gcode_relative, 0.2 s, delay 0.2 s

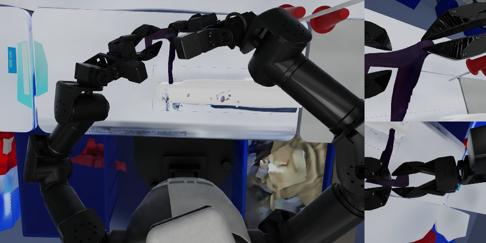R 517 43 339, 3 63 -78, 94 24 23, 9. L 521 83 258, 41 -64 -65, -89 -14 -44, 36. Camera 446 9 1176, -20 0 -98, 0 -100 0

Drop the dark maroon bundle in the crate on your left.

T1 G91 G1 X-1.0 Y0.0 Z-0.7 A-0.1 B0.0 C0.2 S0.0
T2 G91 G1 X0.1 Y0.1 Z0.0 A0.1 B-0.1 C0.1 S0.0
